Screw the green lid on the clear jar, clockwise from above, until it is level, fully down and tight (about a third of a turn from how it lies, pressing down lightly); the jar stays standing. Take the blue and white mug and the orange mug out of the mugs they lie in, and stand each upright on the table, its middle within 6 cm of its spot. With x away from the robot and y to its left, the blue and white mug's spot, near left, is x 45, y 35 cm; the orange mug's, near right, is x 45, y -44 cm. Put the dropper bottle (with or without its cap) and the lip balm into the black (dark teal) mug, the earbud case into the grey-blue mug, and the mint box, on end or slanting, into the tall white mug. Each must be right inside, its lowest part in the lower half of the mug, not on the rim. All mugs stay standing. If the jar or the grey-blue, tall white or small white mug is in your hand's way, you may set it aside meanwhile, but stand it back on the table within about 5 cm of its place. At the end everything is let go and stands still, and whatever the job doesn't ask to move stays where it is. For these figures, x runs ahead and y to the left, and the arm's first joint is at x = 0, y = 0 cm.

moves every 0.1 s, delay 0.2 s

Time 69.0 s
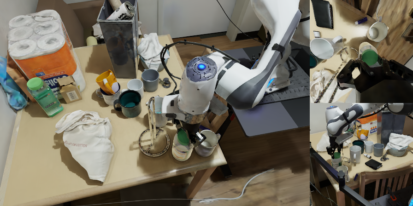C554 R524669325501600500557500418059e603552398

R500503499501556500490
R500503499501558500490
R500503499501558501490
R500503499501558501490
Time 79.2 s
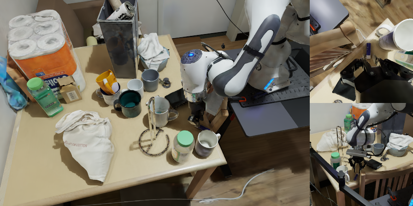C554 R545695356522596486448500415033e607549403

R498521497
R498518496
R497513495
R497510494
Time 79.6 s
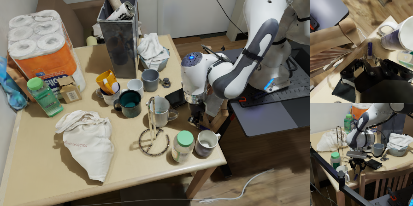C554 R545698357522597487448501415033e606550402

R496507494
R496507494
R496507494
R496506494498500499466
R497505495498500499466
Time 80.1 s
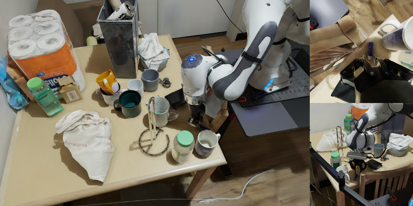C554 R546699357522597488448501414033e605550401

R497504497499500499470
R499502498499500500480
R500501500500500499482
R502501500500500499482
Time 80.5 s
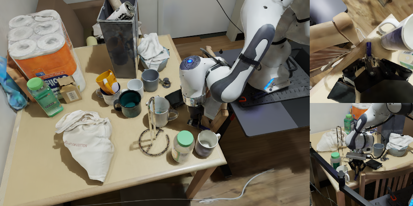C554 R545700356522597486448500414018e604552400

R502501500500500499482
R502501501
R502501501
R502501501
R502501501
R501493501
R500484501501500500490
R495470505502499502490
R490456509503499505490
R481441517505498510490
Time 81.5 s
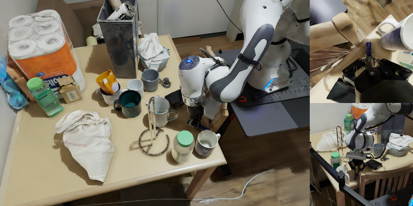C554 R544700355523596486449500414018e604551400

R475432523506498513490
R473427527507497515490
R474428529508497516490
R473432530508497517490
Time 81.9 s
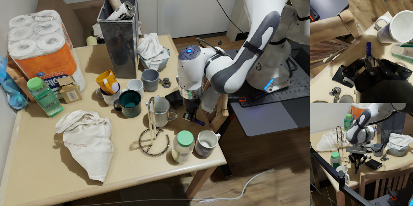C554 R536689359515599491452499412018e608548405

R471436530508497518490
R465445529508497518490
R459452528509497519490
R450463525509497520490
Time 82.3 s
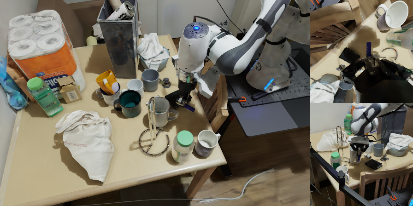C554 R524671367498600500457499410018e615543413

R441472521508497521490
R434484517508496521490
R430494515508496520490
R426502512508497519490
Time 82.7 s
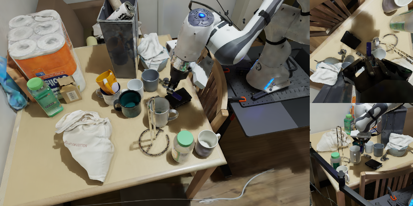C554 R510662375480598508461500408017e616542416

R424506509507497518490
R423508507506497515490
R422508506505497514490
R426508504504498511490
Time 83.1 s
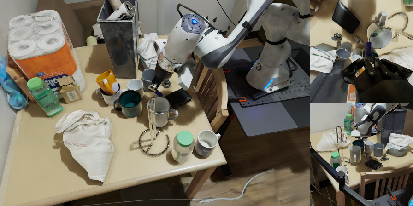C554 R491663380465593514465501406018e608546411

R429508503504497509490
R442504501503497507490
R455500497501498505490
R471495494500498504490
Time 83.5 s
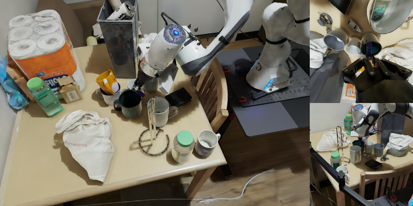C554 R472668384457589518466502406017e597554404

R483491491499498503490
R491489491498498502490
R495488492498498502490
R496488493498498502490
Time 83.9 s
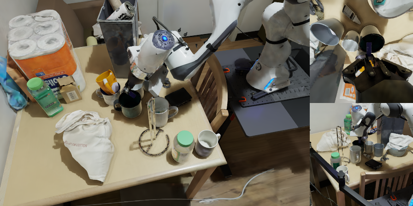C554 R464670385456588519466503406017e591559401

R497488494
R498490494
R501492496
R502495498
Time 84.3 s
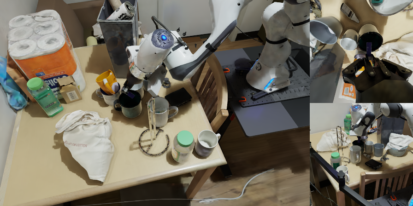C554 R462669384454587518467502406017e591559401

R503496500
R504498501
R504499501
R504501501
